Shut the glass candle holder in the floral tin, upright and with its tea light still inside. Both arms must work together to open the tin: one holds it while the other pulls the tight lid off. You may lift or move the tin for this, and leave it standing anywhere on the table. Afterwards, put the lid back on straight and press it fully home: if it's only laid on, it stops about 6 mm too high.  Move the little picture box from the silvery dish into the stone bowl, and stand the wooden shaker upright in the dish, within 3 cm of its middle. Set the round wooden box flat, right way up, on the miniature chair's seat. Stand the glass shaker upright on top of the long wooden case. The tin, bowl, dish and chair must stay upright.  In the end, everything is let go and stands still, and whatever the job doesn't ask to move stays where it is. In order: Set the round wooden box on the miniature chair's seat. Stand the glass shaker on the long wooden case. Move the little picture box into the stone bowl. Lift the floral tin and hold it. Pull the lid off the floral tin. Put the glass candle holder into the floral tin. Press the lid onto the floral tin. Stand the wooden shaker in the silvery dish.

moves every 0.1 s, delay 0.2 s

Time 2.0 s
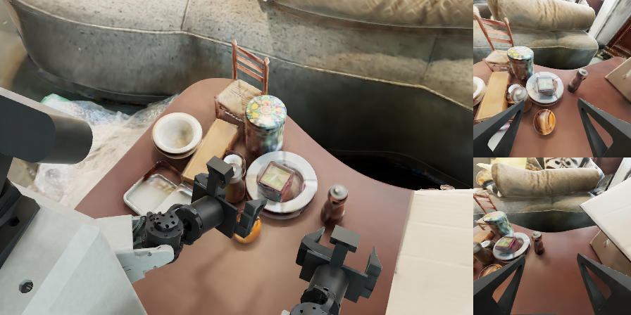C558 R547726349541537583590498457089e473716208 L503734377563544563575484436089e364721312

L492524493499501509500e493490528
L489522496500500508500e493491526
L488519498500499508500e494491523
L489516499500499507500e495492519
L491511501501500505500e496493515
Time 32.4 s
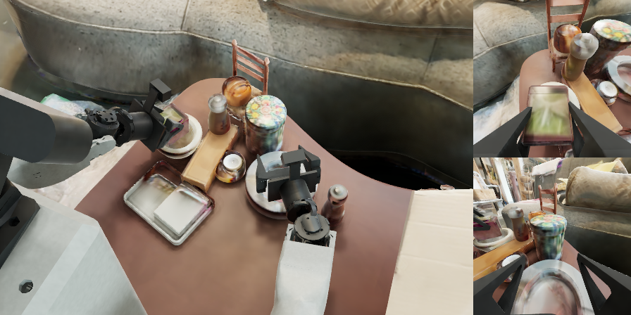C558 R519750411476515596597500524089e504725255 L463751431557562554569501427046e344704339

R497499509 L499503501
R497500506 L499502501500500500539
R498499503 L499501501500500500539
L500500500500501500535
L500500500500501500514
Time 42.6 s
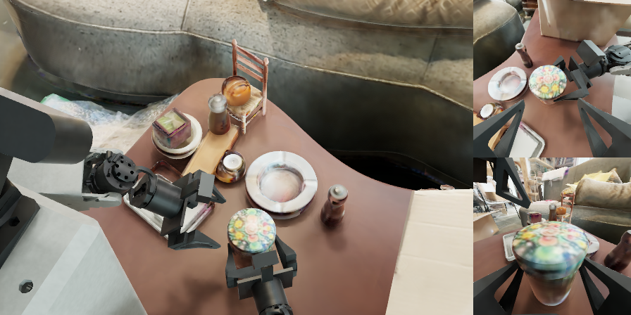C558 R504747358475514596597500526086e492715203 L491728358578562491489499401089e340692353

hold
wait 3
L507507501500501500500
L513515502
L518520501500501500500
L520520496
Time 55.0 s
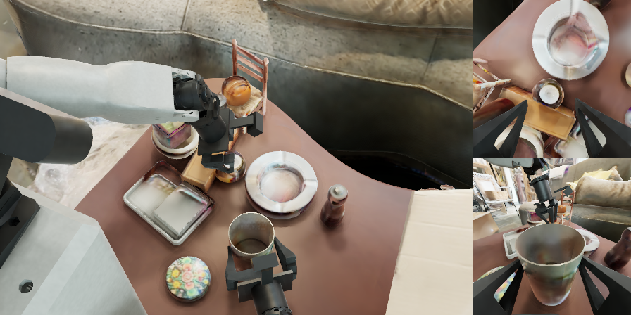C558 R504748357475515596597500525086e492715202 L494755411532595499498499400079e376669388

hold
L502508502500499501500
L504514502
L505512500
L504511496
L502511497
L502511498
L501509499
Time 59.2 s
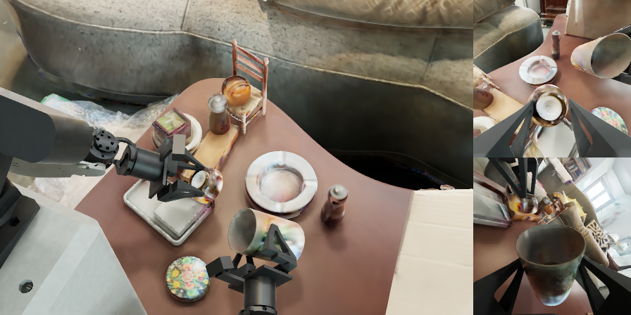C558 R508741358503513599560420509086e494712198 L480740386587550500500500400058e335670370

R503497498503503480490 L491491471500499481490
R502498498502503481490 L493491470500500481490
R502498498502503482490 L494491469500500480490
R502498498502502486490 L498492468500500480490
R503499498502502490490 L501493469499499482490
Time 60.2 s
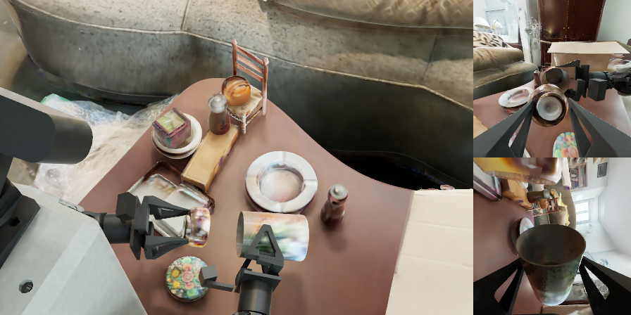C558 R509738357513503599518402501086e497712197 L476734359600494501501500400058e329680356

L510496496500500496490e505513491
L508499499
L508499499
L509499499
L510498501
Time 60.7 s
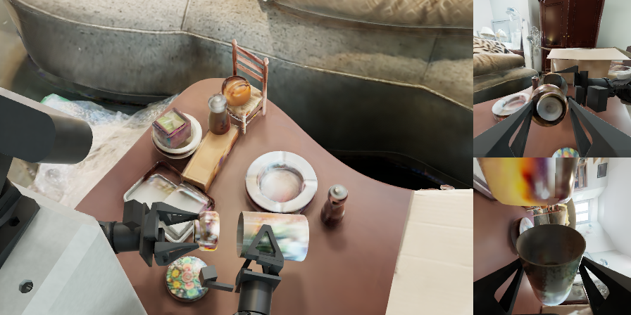C558 R509738357513503599518402501086e497711197 L480733357599487502502499400058e332686353

L510497501
L508496501e505508494
L505496502e502506494
L502497502
L500501497
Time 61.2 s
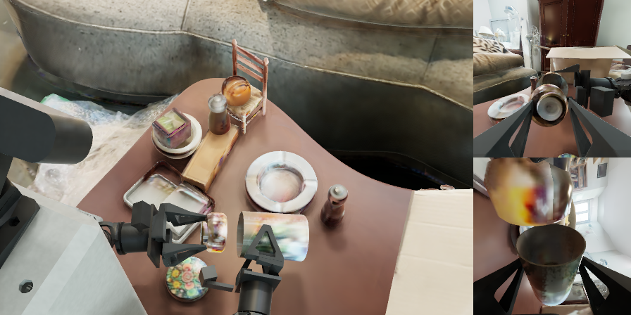C558 R509738357513503599518402501086e497711197 L484733357599487502502500400058e334688353

hold
L501498501
L501498501
L501498501
hold
L507499500500500498490
L513500499
L518500498
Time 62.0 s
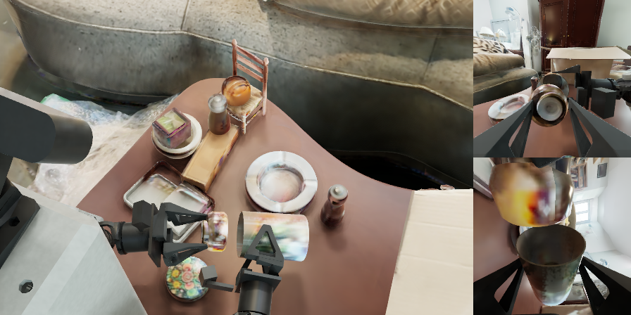C558 R509738357513503599518402501086e497711197 L484733357599487502502500400058e335689352

L518500498500500498490
L517501501
L517501503e513512495
L511500503e507509494
L508502502
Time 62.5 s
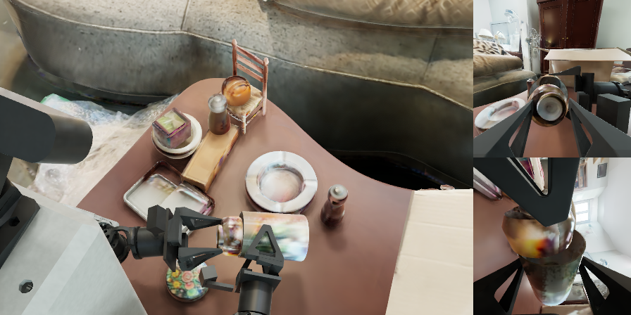C558 R509738357513503599518402501086e497711197 L492734355599484501501499400058e340694351

L507505498
L507505498
L507503499
L506504499
L505504499
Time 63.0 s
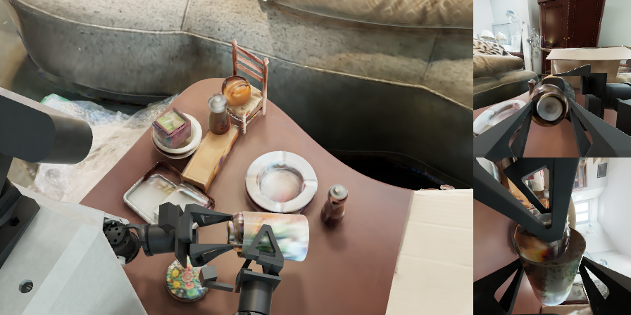C558 R509738357513503599518402501086e497711197 L496735357599483503503500400058e344697350

L505504499e504507494
L505505499e504507493
L504504499500500501514
L502503499500500501512
L500501500500500500512
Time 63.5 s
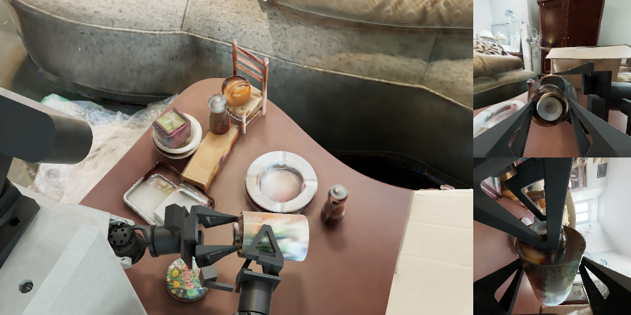C558 R509738357513503599518402501086e497711197 L498737357599483502502500400058e346699349

hold
R499498501
R499498500
R499498500
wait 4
L495499500500500505500
L489499499500500509500
L481498500500500513500
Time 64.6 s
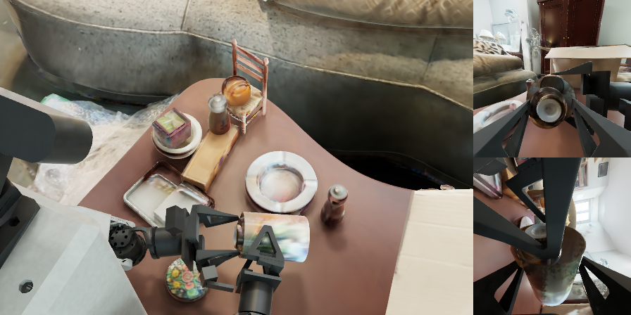C558 R510739356514504599517402501086e498711197 L499737356599484502502499400069e345699349

L475498501500500516500
R502503500 L478500508500499516521
R502503500 L485499517500499514521
R501502500 L492501527500499515512
L496501532500500516500
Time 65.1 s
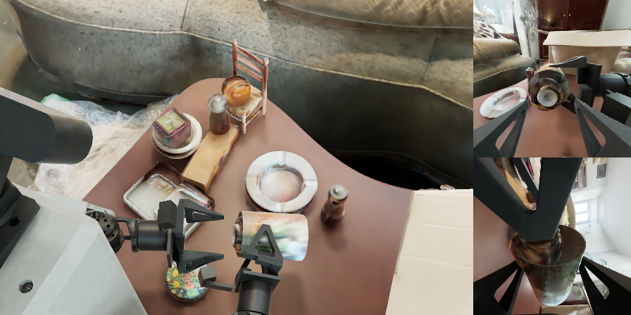C558 R509738357513503599517402501086e498711197 L491737356600508501501500400083e336690352

L501499528501500512500
L504498524501499508500
L508501512500499504500
L513502503
L516504499
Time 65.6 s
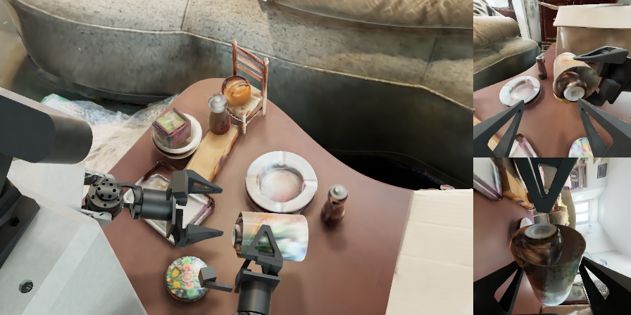C558 R509738356513503599517402501086e498711197 L491737369596529502502501400089e337685358

L517504499
L517504500
L517504501
L518504501
L519504501
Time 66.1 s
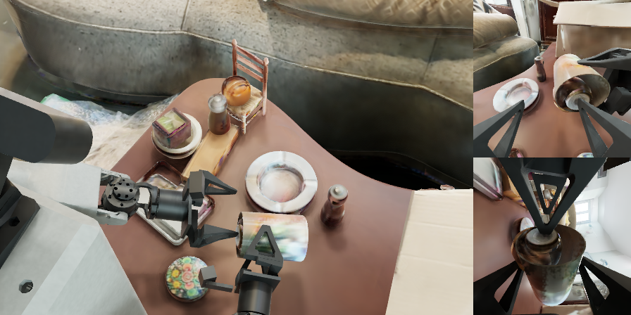C558 R509738356513504599517402501086e498711197 L498739368596529501501500400089e343689359

L519504501
L519504501
L518504501
L516503501
L511502501
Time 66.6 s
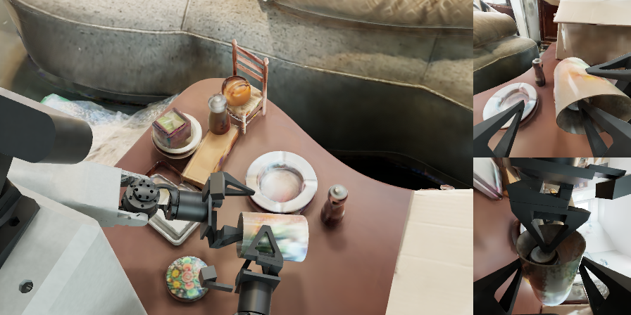C558 R509738356513504599517402501086e498711197 L507740369596529501501500400089e351693360

L508502500
L507503501
L507504501
L506502501
L505502501
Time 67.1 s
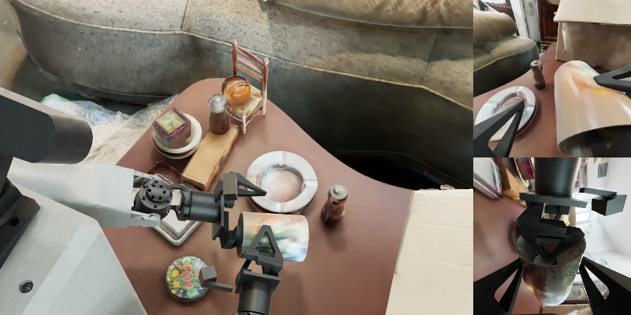C558 R509738356513503599517402501086e498711197 L512741369596529501501499400089e356695361

L506502501
L506503501
L504502501
L502501500
hold
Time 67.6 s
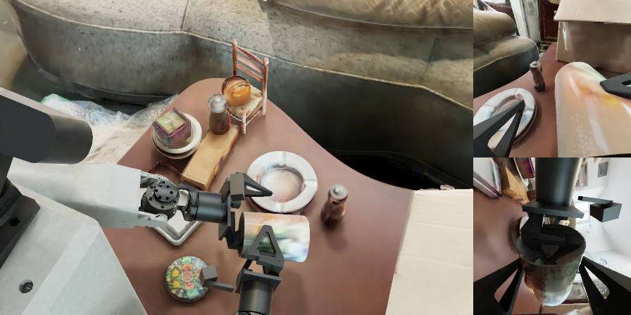C558 R510738356514504599517401501086e498711197 L515741369596529501501499400089e358696361

hold
L489499500
L477497499
L465496500
R504502499 L458496501
R505502499 L466498501
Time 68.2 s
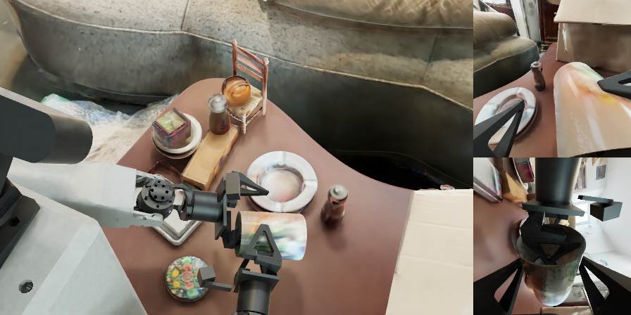C558 R508738357511503599518402501086e498711197 L512740369596529502502500400089e355694361

R503501500 L467498499
L465496498
L469495497
R500501500500500503490 L466504495500499504500
R500501500499499506490 L466510490500498507500
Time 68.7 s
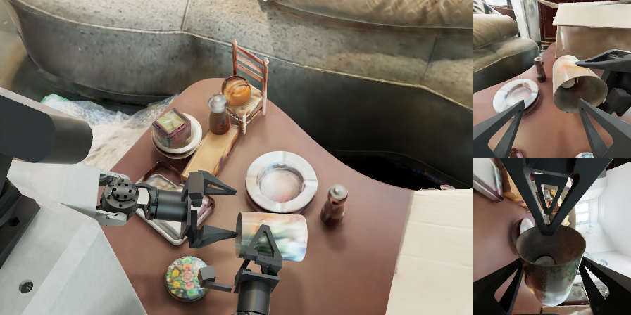C558 R509738357512503599518402501086e498711197 L496738368596529501501500400089e341687359

R500502500499499507490 L469508485500499506500
R498501500499499508490 L469513481499499507500
R497501500499498511490 L468516483499498509500
R497502499498498513490 L468515482499498509500
R497502499498498512490 L468515480500498508500
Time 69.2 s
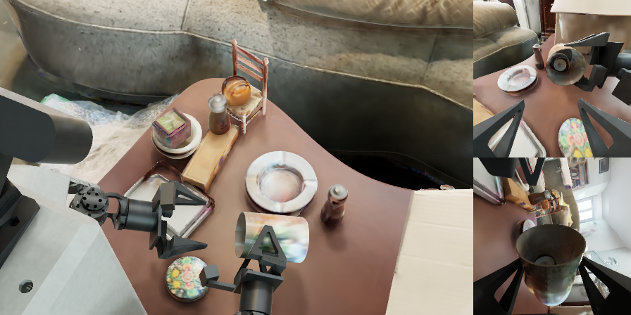C558 R509739357511506599528404503086e498712197 L481741363592539503504500400089e330681356

R496501499499498512490 L468515480500498509500
R495502500499498513490 L467516480499498509500
R496502500498498514490 L468514481499498509500
R496502499498498514490 L467515481499498509500
R496501499499498512490 L471513483500498508500
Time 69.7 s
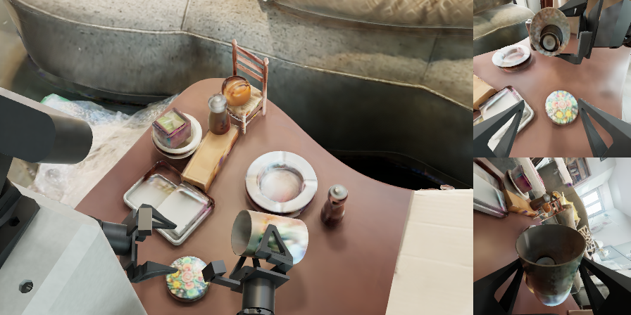C558 R509741357506511599548413507086e497712197 L467749353585552506507500400089e321675352

R496502499498498514490 L480515486500499506500
R495503500498497517490 L488517488500499505500
R495503500498497519490 L501517494500499503500
R495504500498497519490 L511517497
R495505499497497519490 L511510500
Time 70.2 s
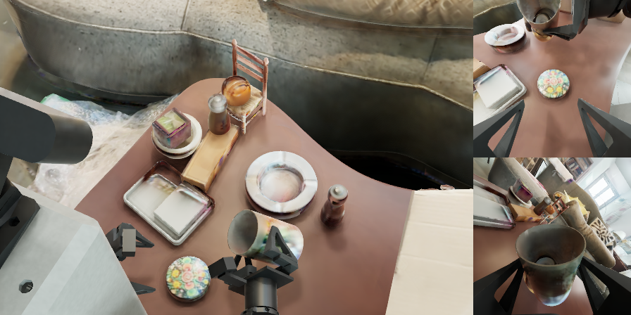C558 R508742358499515599569429512086e495712198 L457756347579561508509501400089e317673349

R495504499497497519490 L505503500
R495504499498497518490
R495504500498497518490 L497501501
R495504501498497519490 L497501501
R496501502498497519490
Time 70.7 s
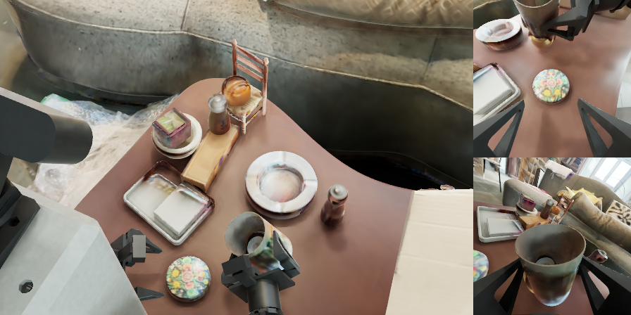C558 R506745357489519598588456519086e494713199 L460759346579561507509500400089e320677349

R497501502498497518490
R496502502498497519490
R496503501499497517490
R496504501499497515490
R496507501500498509490
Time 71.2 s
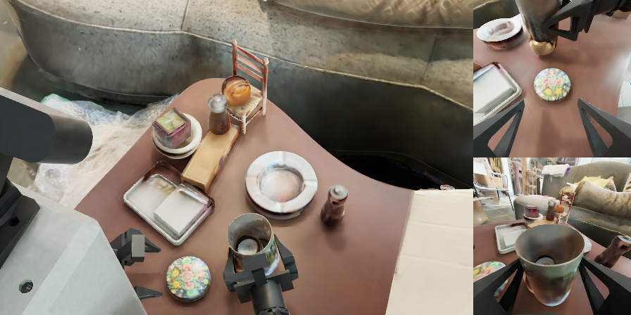C558 R505748357479518596596488523086e494714201 L460759346578562508509501400089e320677349

R498508502500499504490
R498507501
R497505501501499503490
R496502501501499503490
R496502501
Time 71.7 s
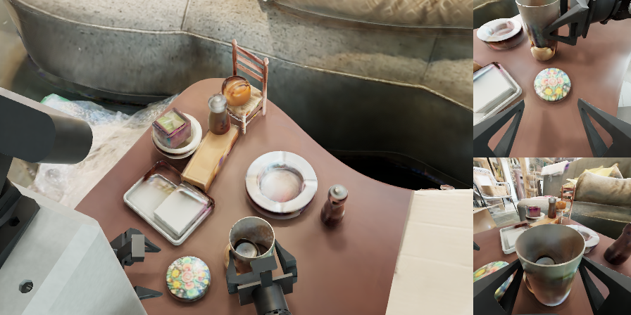C558 R505752357476517596597498525086e493715202 L459759346578562508509501400089e320677349

R496503501
R496505501
R497505500
R496503499
R496501499
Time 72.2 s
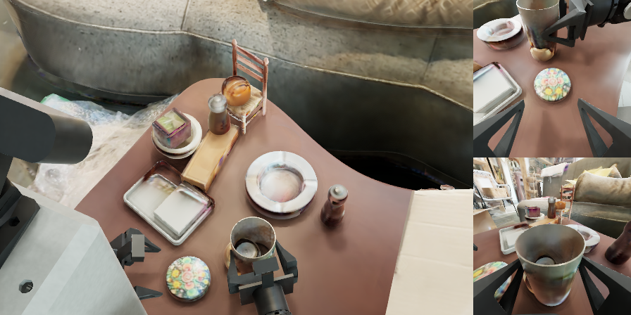C558 R505753358476515596597499525086e493715203 L459759346578562508509501400089e320677349

R496501499
R496502499
R496502499
R496501499
R497500500
R497501500
R498501500
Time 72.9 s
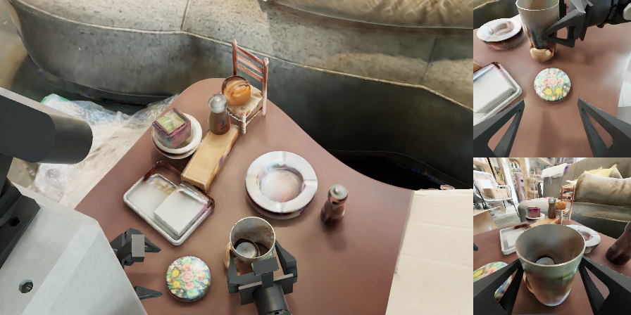C558 R505753358475515596597500525086e493715204 L459759346578562508509501400089e320677349

hold
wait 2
L507509500
L513517500499500500500
L518523499
L520523498
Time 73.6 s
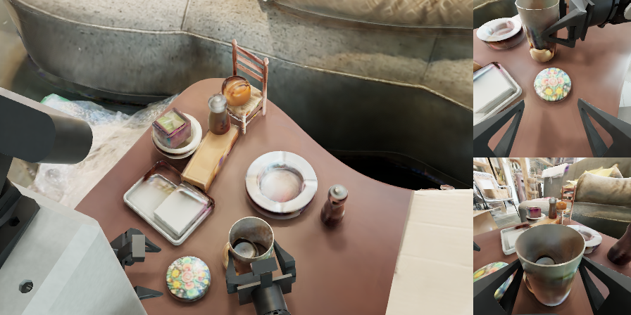C558 R504753358475515596597500525086e493715204 L460761347578562508509501400089e321678349

L518518498
L517514499
L515508499
L513504500
L508501500
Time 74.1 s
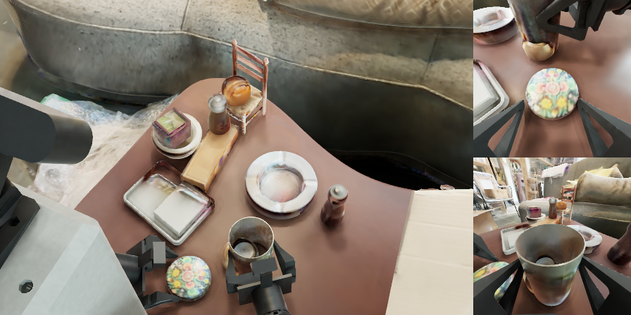C558 R504753358475515596597500526086e493715204 L468770347578562508510500400089e328686349

L504501501
L502501501500500501460
L501501501500500501460
L501500501500501500460
L501500501500501500460
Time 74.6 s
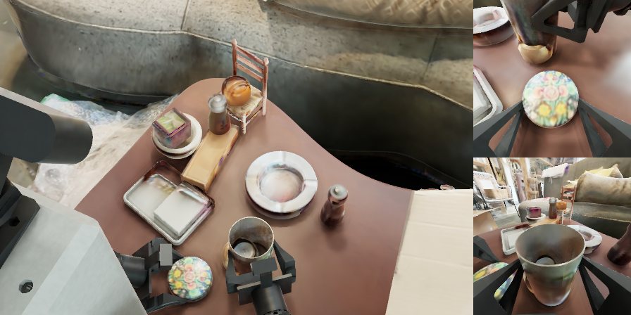C558 R504753358475515596597500526086e493715204 L470771346578562507509500400088e331688349

L501500501500500500460
L500489501
L500477500
L501459501
L501448508
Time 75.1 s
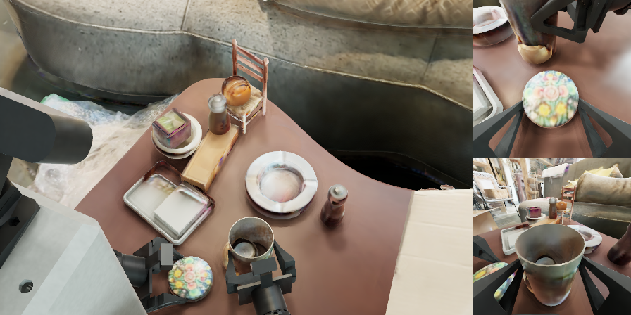C558 R504753358475515596597500526086e493715204 L470769346578563506508500400088e330687350

L503442514501501499490
L504442516
L505443516501502499490
L506444515
L511449518500503499490
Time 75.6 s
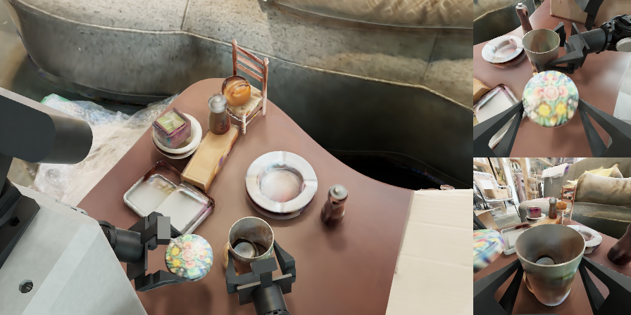C558 R504753358475515596597500526086e493715204 L472745350578563506508500400088e326679354

L517452520501504499490
L526470521501506499490
L533486519501507499490
L527496511500505499490
L527502507501504499490
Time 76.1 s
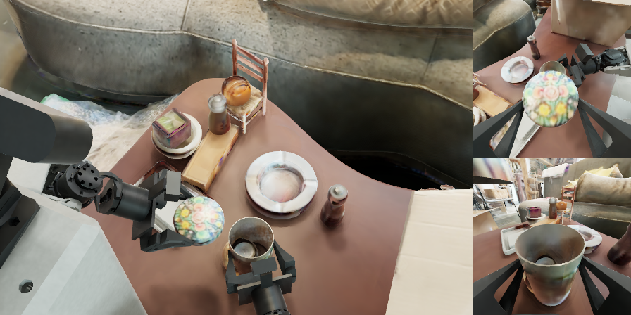C558 R504753358475515596597500526086e493715204 L480725359578563500500500400088e329674362

L530507504500505500490
L533510505500505500490
L525501503500504498490
L519501497501503499490
L515503494500503500490
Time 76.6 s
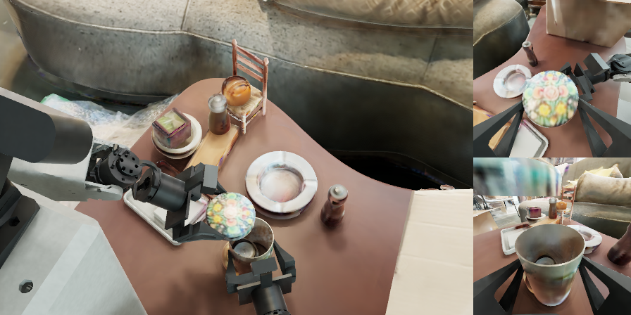C558 R504753358475515596597500526086e493715204 L493728362577563494493499400088e343680367

L516505492
L516502492500502499490
L510501495
L505504498
L502506500
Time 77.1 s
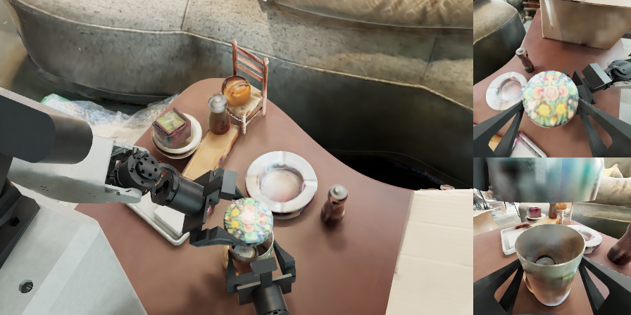C558 R504753358475515596597500526086e493715204 L500729359578562491489499401088e350683369

L501508500
L501507499
L502507498
L502506497
L501504497
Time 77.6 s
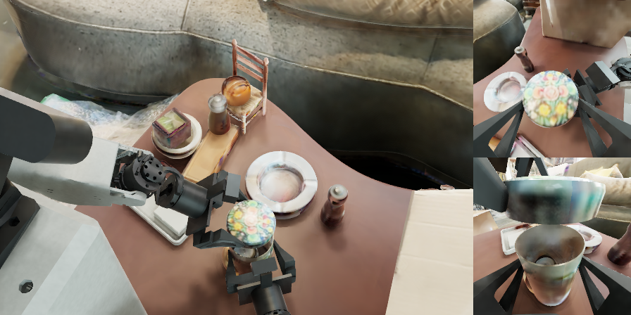C558 R504753358475515596597500526086e493715204 L501732360577563491489500401088e351684369

L500501498
hold
hold
L501502496500502499490
L501504493
L500504494
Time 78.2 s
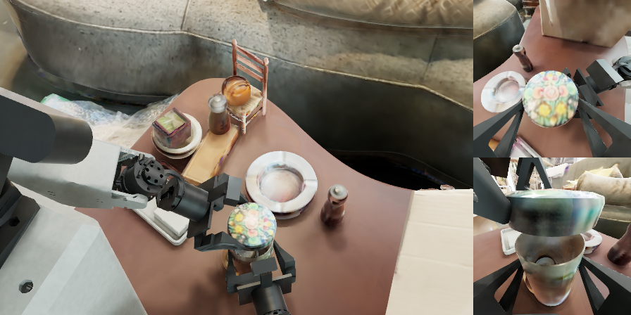C558 R504753358475515596597500526086e493715204 L502733359578562491489500401088e352685369

L501504497
L501507498
L500510498
L500511497
L500510498
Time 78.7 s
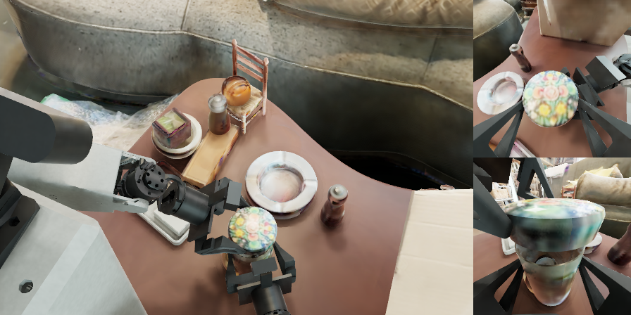C558 R504753358475515596597500526086e493715204 L502736358578562490488500401088e352686368

L501509499
L501509498
L500509498
L499508498
L498509498
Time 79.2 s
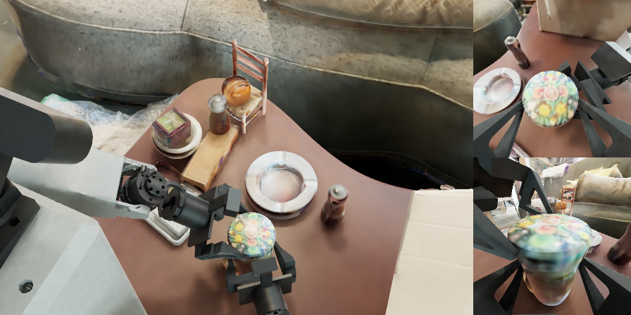C558 R504753358475515596597500525086e493715204 L501741358578562490488500401088e352687367

L498510498
L498512498
L498514497
L497516497
L497519497
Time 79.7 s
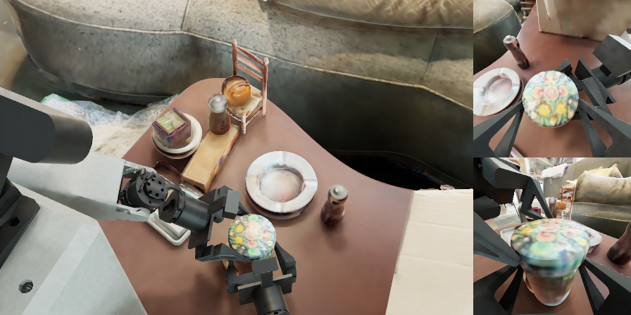C558 R504753358475515596597500525086e493715204 L502743358579560490487500401088e352688367

R498501499 L496521497
R498501499 L500500500500500500490
R497501499 L500500500
R497501499 L499502500
R498501499 L499503500
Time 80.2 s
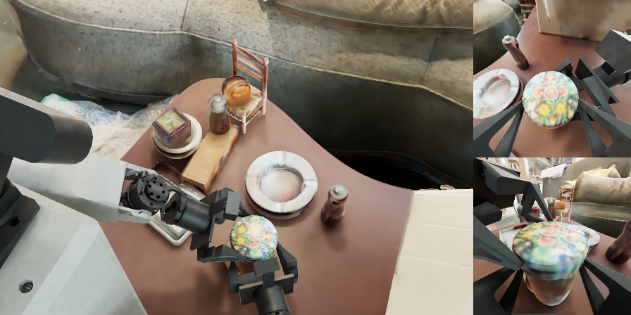C558 R505753358476514596597500524086e493715204 L503744358580559489487500401088e353688366

R498501499 L499503500500500500514
R498500499 L499502500
R498500499 L499502500
L499503500
L499503500
hold
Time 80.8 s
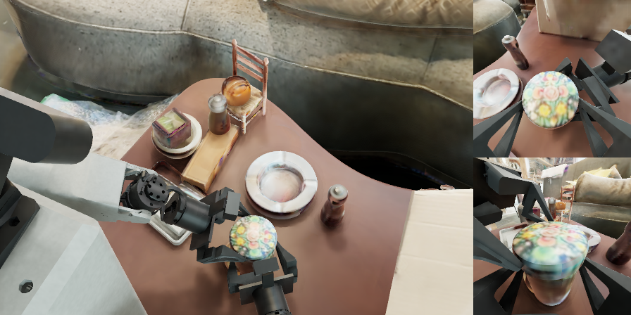C558 R505753358475514596597500525086e493715204 L502744358580559489487500401090e353688366

hold
R501500501501501500514 L494493502
L488486505
R504498490 L481476508
R512496480 L476470508
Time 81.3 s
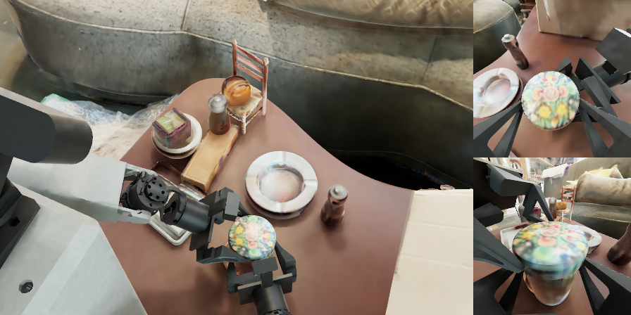C558 R504753358474514596597500526087e493715203 L501744358580559489487500401090e352688366

R511499482 L485477508
R511500480 L486477504
R513496477 L485471499
R514495479 L486471496
R518490480497504499488 L487477502
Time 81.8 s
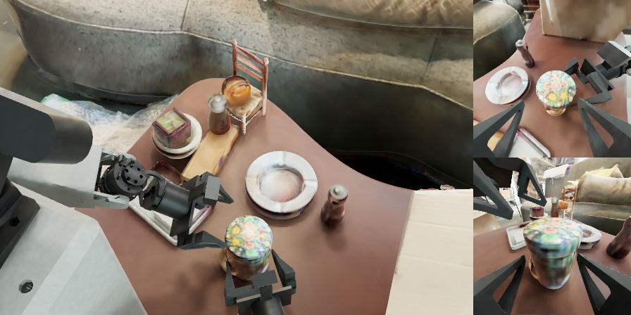C558 R504752351474514595596501527088e493712198 L493734360580560490487501401090e343681367

R522479483496506500488 L489480504
R518480488498505500493 L492485501
R522480495496506499500 L497490500
R526478500493509500500 L499496500
R529471502495510499500 L500497500
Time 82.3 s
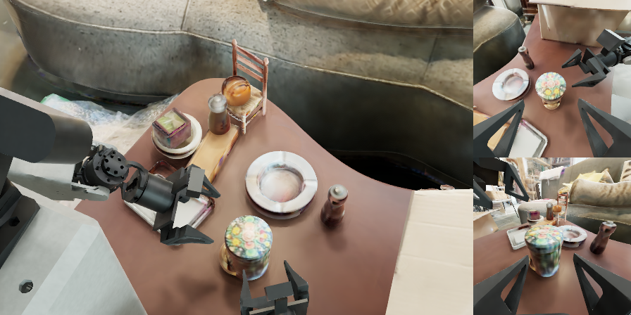C558 R510745343478518596597501522076e493707190 L488725359580560490487501401090e337676367

R530474507494512499500 L500496500
R532481511490514500500 L501497500
R522487509494510500500 L501498501
R523487514495510500500
R529489517492514500500
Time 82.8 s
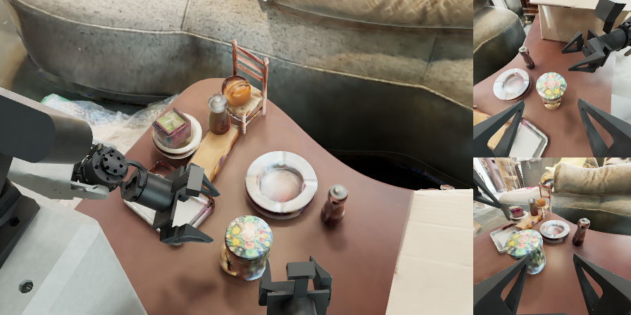C558 R522737344494533594600504505076e493708190 L488725359580560490487501401090e337676367

R535488523490517499500
R533486526491516499500
R529490529491516499500
R526493531491515499500
R514494522496509500500
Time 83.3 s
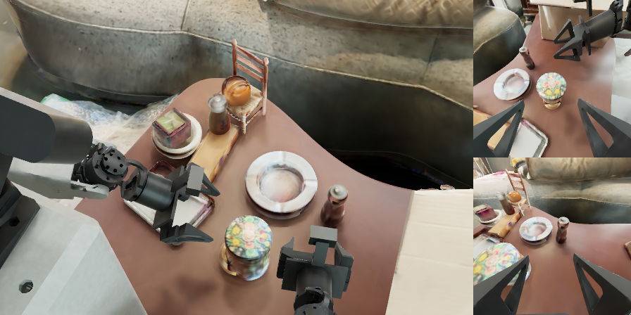C558 R534734352514550586598503482076e489715203 L488725359580560490487501401090e337675367

R511499520498506500500
R510508516496507499500
R511511517495507499500
R508503518498505500500e500506524
R508501513499504500500e503504516
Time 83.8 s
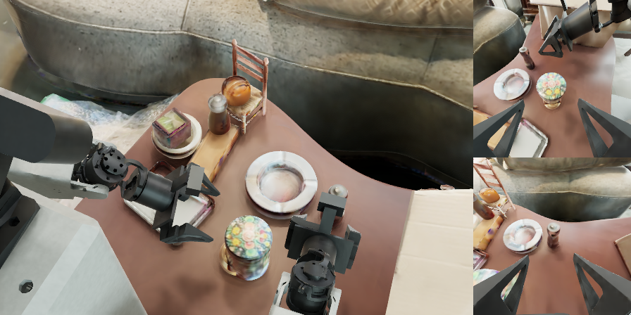C558 R539735362525558577595500469076e486721220 L488725359580560490487501401090e337675367

R508503509
R509506505
R508506504
R507505504
R507504506
